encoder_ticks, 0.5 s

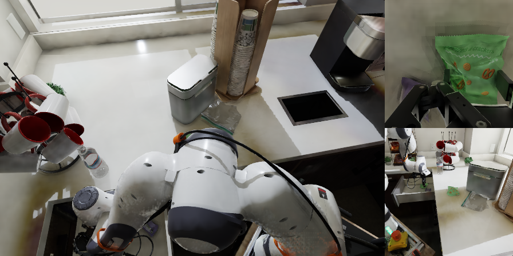R joints 21 40 6 -112 -1 161 74, 571 302 -129, 10 13 -99, 74 66 16, 62. Camera 183 229 789, 36 -47 -81, -81 -59 -1
2290,2507,2112,775,2038,3877,2886,62

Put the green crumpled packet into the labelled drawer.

2301,2516,2099,782,2032,3890,2886,76
